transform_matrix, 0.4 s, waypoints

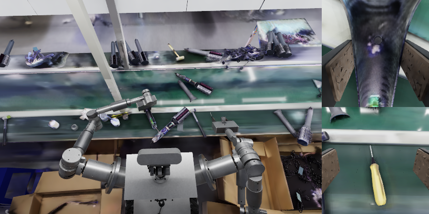R 366 -438 125, 77 1 -63, 2 -100 1, 78. L 508 95 35, 8 5 -100, 40 -92 -1, 44. Camera -130 -6 1287, 46 -1 -89, -3 -100 -1
right matrix: 0.634 0.022 0.773 0.366 0.023 -1.000 0.009 -0.438 0.773 0.012 -0.634 0.125; gripper: 0.078
left matrix: 0.912 0.402 0.078 0.508 0.399 -0.916 0.046 0.095 0.090 -0.010 -0.996 0.035; gripper: 0.044

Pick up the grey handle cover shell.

right matrix: 0.633 0.022 0.774 0.366 0.022 -1.000 0.010 -0.438 0.774 0.011 -0.633 0.125
left matrix: 0.908 0.406 0.105 0.528 0.403 -0.914 0.047 0.103 0.115 0.000 -0.993 0.040; gripper: 0.040
